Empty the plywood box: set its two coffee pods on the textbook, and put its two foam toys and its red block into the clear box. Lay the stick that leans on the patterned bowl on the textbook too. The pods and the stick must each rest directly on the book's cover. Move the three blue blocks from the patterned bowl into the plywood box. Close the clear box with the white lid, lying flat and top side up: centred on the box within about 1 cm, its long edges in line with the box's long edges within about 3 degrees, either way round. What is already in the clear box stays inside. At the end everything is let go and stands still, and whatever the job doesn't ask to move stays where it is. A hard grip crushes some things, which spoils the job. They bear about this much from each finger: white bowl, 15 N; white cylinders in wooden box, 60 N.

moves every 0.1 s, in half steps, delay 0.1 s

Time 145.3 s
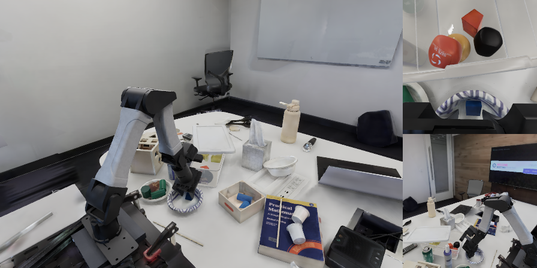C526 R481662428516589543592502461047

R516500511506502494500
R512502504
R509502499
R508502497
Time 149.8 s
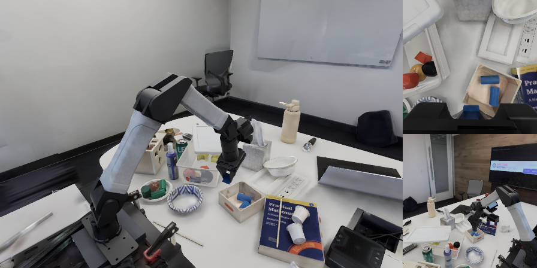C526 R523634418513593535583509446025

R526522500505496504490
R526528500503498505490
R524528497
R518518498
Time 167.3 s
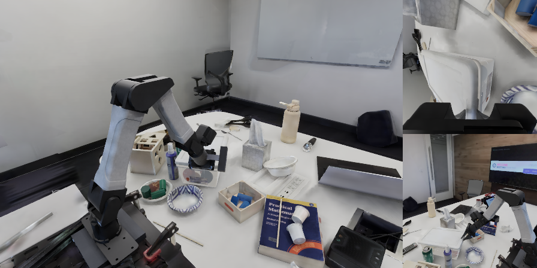C526 R491631445517575565481567428019

R506476520511496498500
R506476520511496498500
R507474522511496498500
R506474520511496498500
R506476520511496498500
R507476519509498499500
R506478517508498497500
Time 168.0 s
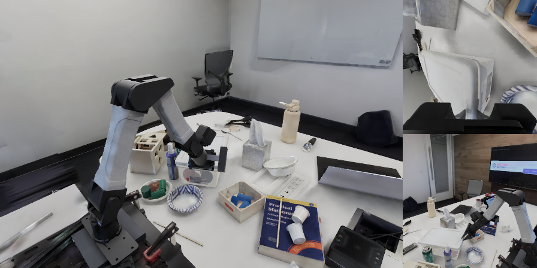C526 R491631445517574565481567428019

R506480517508498497500
R507480515506498498500
R506482513506498498500
R503488508
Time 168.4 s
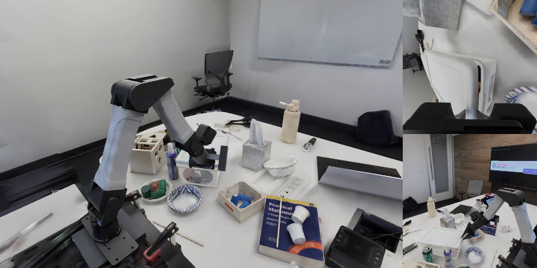C526 R492630447517573566482569430019

R499494503
R499496503
R501496502
R501496502
R501496502
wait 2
R495506496
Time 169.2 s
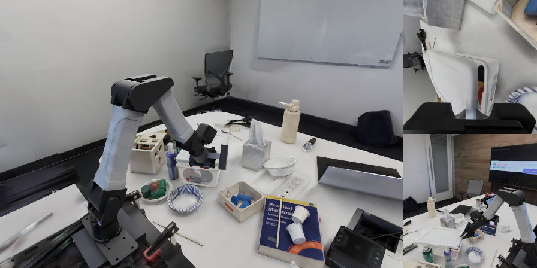C526 R492629447517572567482569430019

R491512494503502501500
R487520487
R480532477499504506500
R477540472495504508500
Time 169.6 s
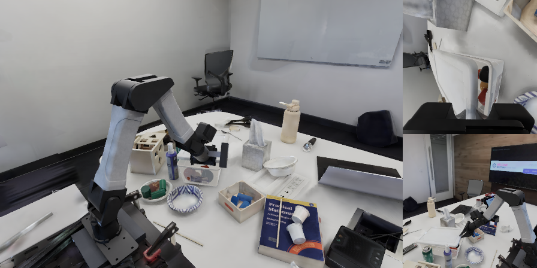C526 R493627449519568571484574434018

R479536475494504506500
R482532479494502506500
R484538479493502507500
R484542479493502507500
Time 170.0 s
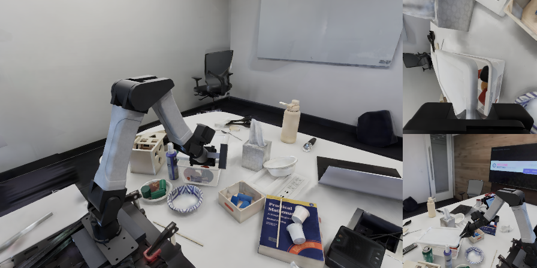C526 R493627449520566573485575436017

R483544477491502508500
R480546477489502509500
R479546475489502509500
R479546475489502509500
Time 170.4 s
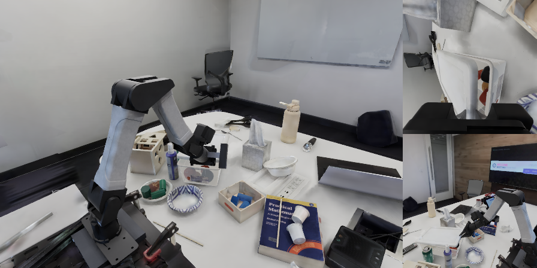C526 R493627449520565573485576437017

R481546474489502509500
R481546474489502509500
R480540477488502508500
R486530483492500505500
R495518489495502503500
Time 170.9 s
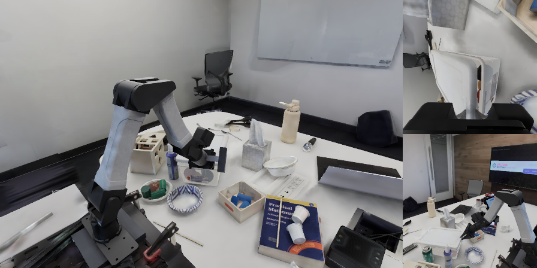C526 R491630448519567572483574435017

R498510494
R498506497
hold
hold
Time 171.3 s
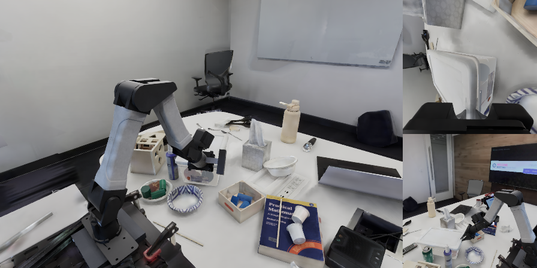C526 R491632447518568571482573434017

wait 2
R503500498498500497500
R508500497497500495500
R508500497497500495500
R507498500
R506496501
R504496502
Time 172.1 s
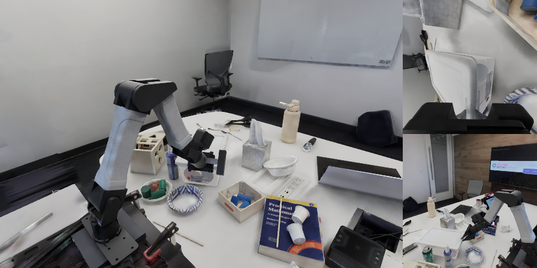C526 R491633446519569570482572433017

R504496502
R506496501
R506496501
R504494502
R503494505
R503494505
R505492504
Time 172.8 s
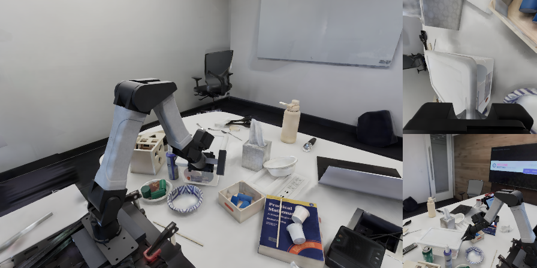C526 R491633446519570569482572433017

R503492505
R503492505
R503492505
R503492505
R503492505
R503492505
R505492504
R505492504
R503494505
R503494505
R502494503
R502494503
R502494503
R502494503
R501496502502500499540
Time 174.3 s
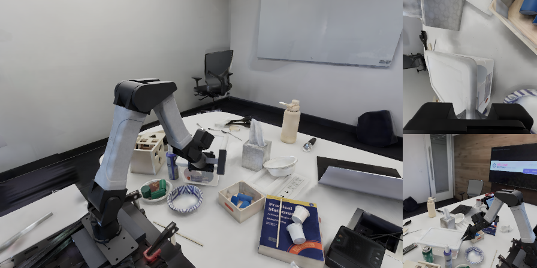C526 R491633446520570569483572432017

R501496502502500499540
R501496502502500499533
R501496502502500499511
R501496502
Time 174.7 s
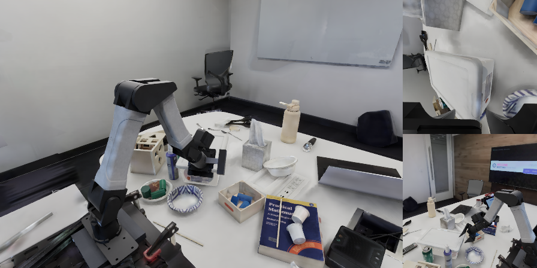C526 R491633446520570569483572432061

hold
hold
R503464505507500496500
R507430507509500492500
R502414503508498490500
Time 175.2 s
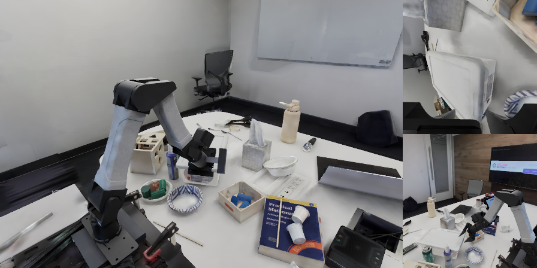C526 R492630447521568570485573434061

R497420495502496492500
R495442482490490485500
R500456474484484475500
R508458471479480464500
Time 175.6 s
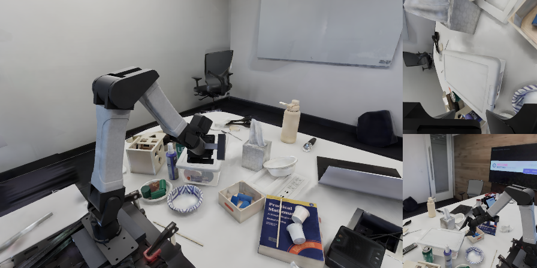C526 R491617445523567571491574434061

R513458468477478460500
R515460464476476458500
R516462461475474457500
R515466460473474458500
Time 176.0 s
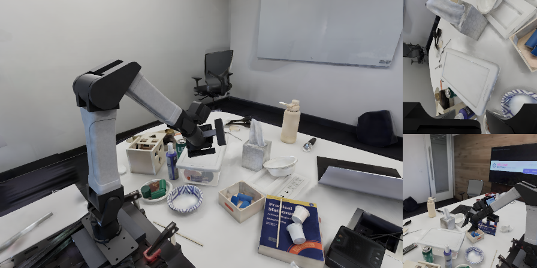C526 R492609440527570566511566426061

R516466459473474458500
R516466459471474459500
R518466458471472459500
R518466458471472462500
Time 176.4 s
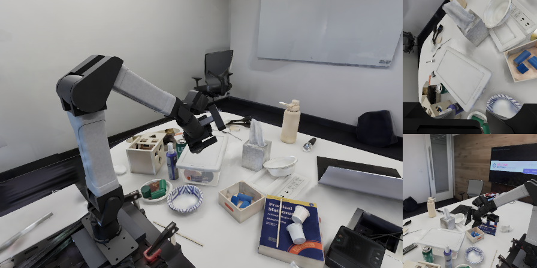C526 R493603433532573560532551421061

R515470457469472463500
R515474457467472464500
R517476456466472465500
R514482458465472468500
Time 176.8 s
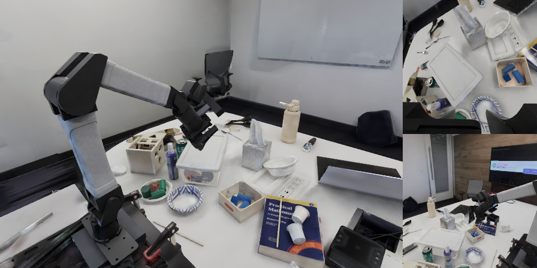C526 R495597426537576554551532420061

R512484464468472473500
R509488470473476477500
R509490477479482482500
R506492480482486487500
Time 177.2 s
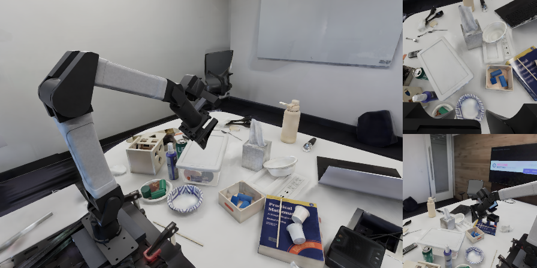C526 R496594421540578548564514424061

R504492483485488491500
R504492483485488491500
R504492483487490491500
R505492485488490493500
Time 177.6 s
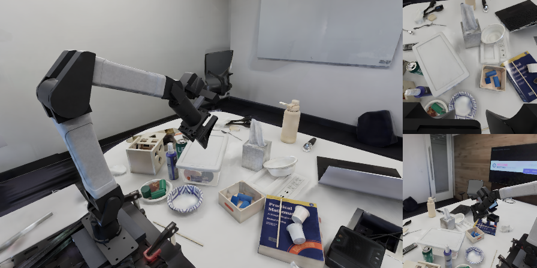C526 R497593418541579545568505427061

R502494489492494495500
R501498494493496497500
R500500496
hold
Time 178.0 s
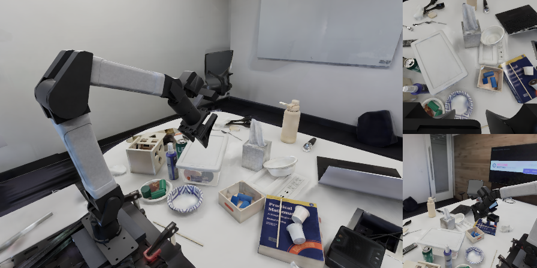C526 R497592416542579544571501429061

hold
hold
hold
hold
